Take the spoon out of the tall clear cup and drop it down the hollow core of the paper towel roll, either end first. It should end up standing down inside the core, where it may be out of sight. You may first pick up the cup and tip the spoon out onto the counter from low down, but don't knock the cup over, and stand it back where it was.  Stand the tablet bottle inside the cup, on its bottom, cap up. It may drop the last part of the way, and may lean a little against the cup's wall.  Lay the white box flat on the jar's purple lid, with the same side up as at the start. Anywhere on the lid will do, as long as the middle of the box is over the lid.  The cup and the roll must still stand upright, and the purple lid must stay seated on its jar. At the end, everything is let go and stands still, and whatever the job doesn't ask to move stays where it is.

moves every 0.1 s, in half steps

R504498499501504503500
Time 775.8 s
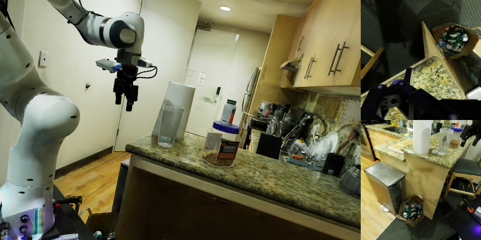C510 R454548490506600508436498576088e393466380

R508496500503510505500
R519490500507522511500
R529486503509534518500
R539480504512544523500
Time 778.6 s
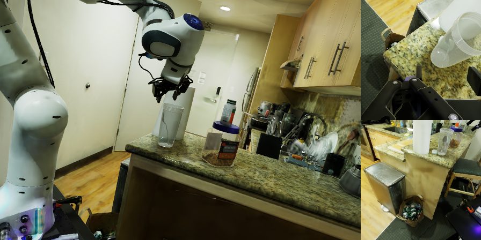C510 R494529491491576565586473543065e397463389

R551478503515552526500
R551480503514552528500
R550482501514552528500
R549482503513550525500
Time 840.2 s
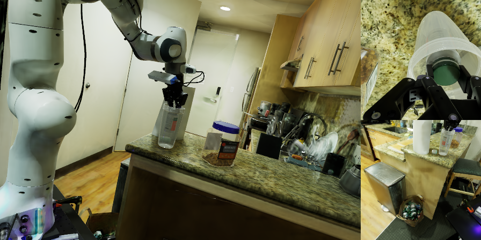C510 R504544523519596519429500570038e423459415

R500502500500502500512
R500502500500502500512
R498502499500502500505
hold
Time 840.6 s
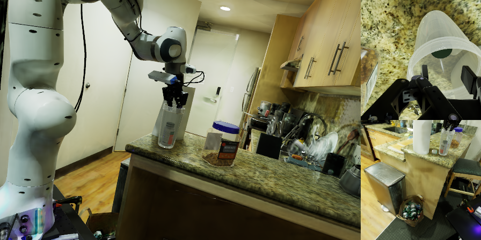C510 R504544523519596520429500570050e423459415

hold
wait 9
R503490499
R503480499
R501454498
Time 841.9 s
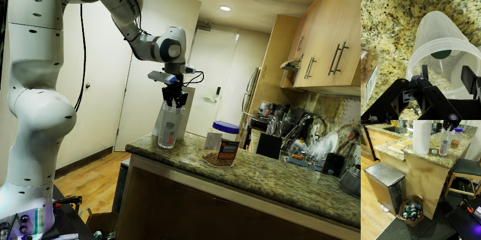C510 R504544523520596520429500571050e423459414

R501430498
R486416498502506494500
R472410495501512490500
R444428499503518482500
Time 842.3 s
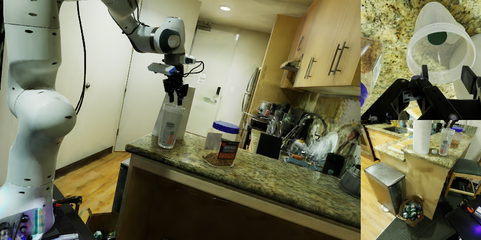C510 R504534524524595522431501572050e420458412

R422448503505522476500
R429470499504520480500
R424494501507520479500
R427508505510522476500
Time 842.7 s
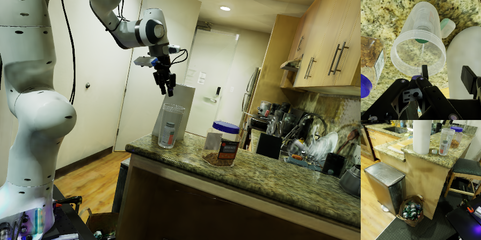C510 R493527527537591521439506579050e413458408

R438514504509520478500
R439528508510520474500
R442536511513524473500
R458532506512520476500
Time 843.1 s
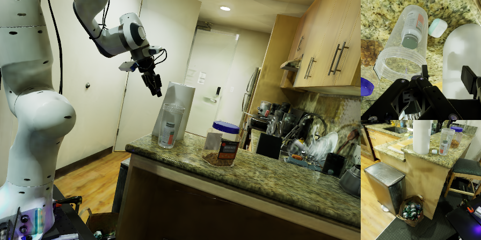C510 R480532531552583521450510586050e407459406

R466546508512522476505
R476554511513524473505
R487548508512520476505
R490562513513520477500
